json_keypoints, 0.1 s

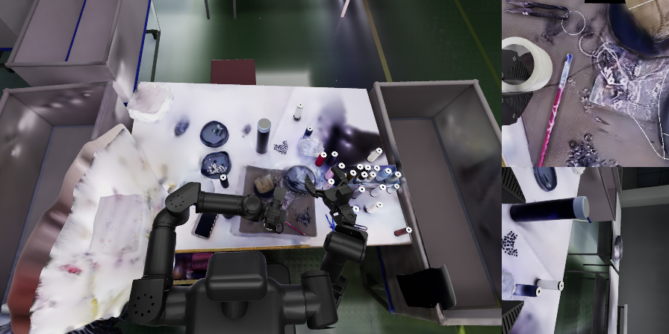R 478 -336 487, 93 27 -26, 28 -96 0, 108. L 295 -171 280, -2 -7 -100, -34 -94 7, 13. Camera 64 -36 1487, 39 -2 -92, -4 -100 1
{"right": {"points": [366.8, -368.6, 518.3, 460.0, -274.6, 487.0, 495.8, -397.3, 486.6]}, "left": {"points": [296.8, -162.2, 400.1, 289.3, -186.1, 281.6, 300.6, -155.3, 279.2]}}

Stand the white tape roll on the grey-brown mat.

{"left": {"points": [296.7, -166.0, 391.4, 290.8, -183.7, 272.5, 297.7, -164.9, 271.0]}}
